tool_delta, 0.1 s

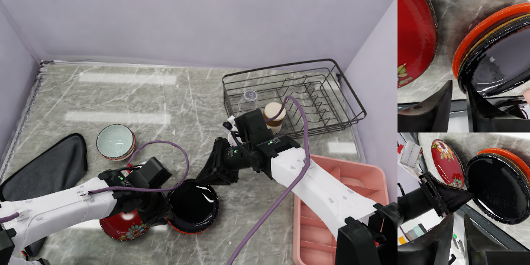R 21 689 259, -72 69 11, 68 72 -11, 16. L -74 782 181, 27 95 12, 85 -30 44, 22. Camera 827, 2 87 49, 100 -2 0

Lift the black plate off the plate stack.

R500500500500500500499 L500500499500500500478
